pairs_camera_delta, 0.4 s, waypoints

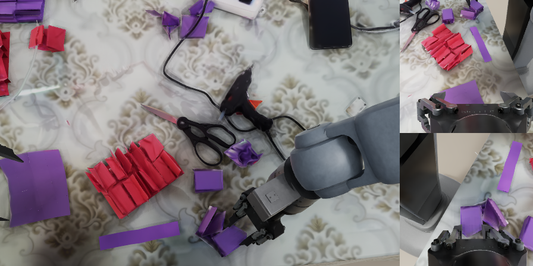R 68 188 889, -36 52 78, -54 -79 28, 34. L -311 97 811, 50 34 80, -11 94 -33, 99. Camera 925, 0 -33 -94

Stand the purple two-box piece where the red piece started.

R: position x=+0 y=-10 z=-30 rotation rx=+0.0 ry=+0.0 rz=+0.1 grip=-5 | L: position x=+0 y=+0 z=+0 rotation rx=+0.1 ry=+0.1 rz=+0.0 grip=+1
